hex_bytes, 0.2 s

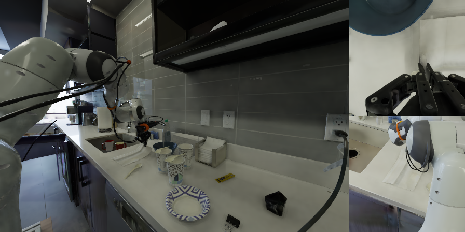R -218 306 914, 14 97 19, -67 23 -70, 9. Camera 364, 0 10 100, 100 0 0

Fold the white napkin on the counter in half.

8098A965899C7EE806FFF
